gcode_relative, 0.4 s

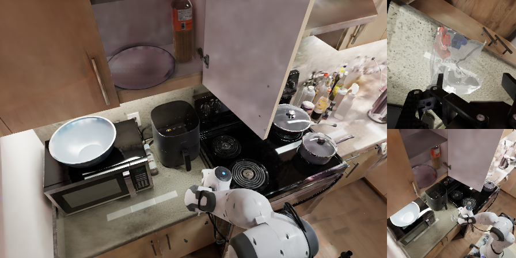R 472 -40 126, 23 14 -96, -46 89 2, 88. Camera -36 240 1279, 62 -29 -73, -42 -91 1

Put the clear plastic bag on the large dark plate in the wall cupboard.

G91 G1 X-0.5 Y-0.2 Z0.3
